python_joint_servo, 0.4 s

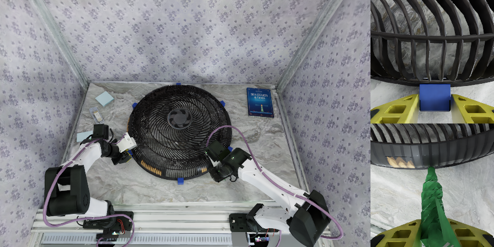R joints 42 75 55 -61 4 13, 181 -151 103, 16 5 -99, 50 -87 4, 18. L joints 5 86 44 -33 26 61, 285 266 38, 26 -41 -87, -84 -54 0, 27. Camera -92 4 968, 51 -1 -86, 2 -100 2
right.servo_j([0.739, 1.305, 0.957, -1.070, 0.066, 0.223])
right.gripper.move(0.018)
left.servo_j([0.093, 1.506, 0.767, -0.582, 0.462, 1.058])
left.gripper.move(0.027)

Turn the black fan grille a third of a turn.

right.servo_j([0.826, 1.341, 1.023, -0.989, 0.059, 0.343])
right.gripper.move(0.000)
left.servo_j([0.089, 1.521, 0.748, -0.625, 0.433, 1.081])
left.gripper.move(0.000)
